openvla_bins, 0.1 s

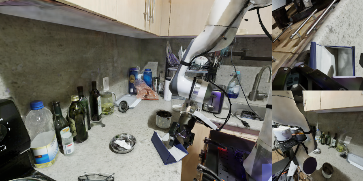R 185 267 596, -42 86 -28, -74 -51 -44, 87. Camera 485, 2 -95 -31

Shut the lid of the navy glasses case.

120 127 130 142 136 118 249
